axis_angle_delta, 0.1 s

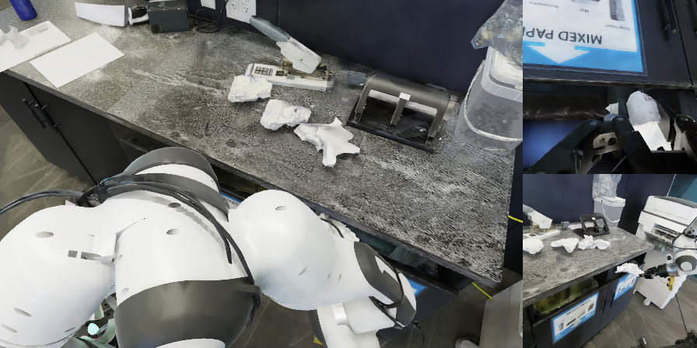R 615 -43 -101, 50 59 -63, -74 67 4, 31. Camera 281 -221 758, 27 53 -81, 89 -46 0

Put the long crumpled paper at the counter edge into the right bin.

position: 5.5 1.1 -2.0; rotation: -0.21 -0.53 -0.82 4.3; gripper: 0.0
